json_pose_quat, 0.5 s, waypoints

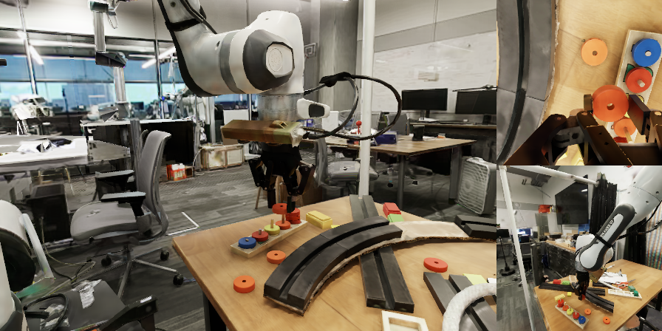R 479 100 103, 3 2 -100, -25 97 2, 36. Camera 68 -301 305, 62 76 -21, 77 -64 -2
{"arm": {"position": [0.479, 0.100, 0.103], "rotation": [0.016, -0.126, 0.992, 0.010], "gripper": 0.036}}

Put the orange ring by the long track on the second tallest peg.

{"arm": {"position": [0.553, 0.165, 0.084], "rotation": [0.000, -0.058, 0.998, -0.001], "gripper": 0.000}}
